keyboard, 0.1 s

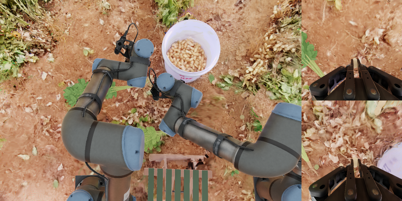R 153 1238 187, 26 96 -8, 3 7 100, 14. L -102 1175 387, -30 94 18, 42 -4 91, 12. Camera 1304, 1 99 14, 100 -1 0

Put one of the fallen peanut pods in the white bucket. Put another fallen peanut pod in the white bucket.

R> x1
